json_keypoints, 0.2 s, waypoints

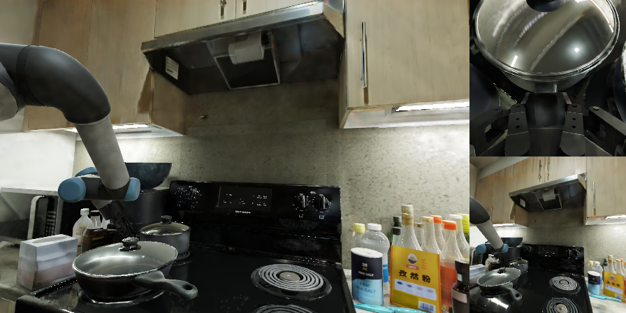R 667 213 73, 27 -52 -81, -88 -47 0, 37. Camera -132 -323 303, 98 19 10, 18 -98 3
{"arm": {"points": [634.5, 275.2, 170.1, 692.3, 226.3, 72.8, 642.2, 199.9, 72.7]}}

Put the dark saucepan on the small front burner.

{"arm": {"points": [634.4, 274.8, 180.3, 676.1, 217.8, 82.7, 658.5, 208.4, 82.8]}}
